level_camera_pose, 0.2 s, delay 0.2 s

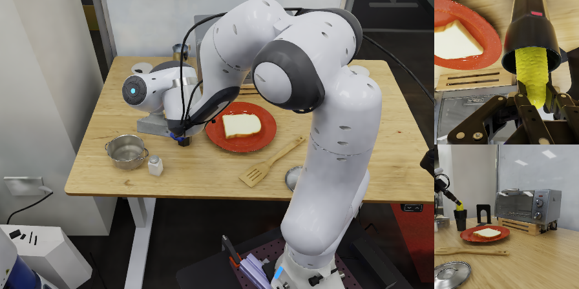R -116 798 907, 22 72 65, -96 4 27, 27. Camera 969, 0 73 68, 100 0 0
R471699477522572565404504527027

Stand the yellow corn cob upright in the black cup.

R471706476520573565404502527000
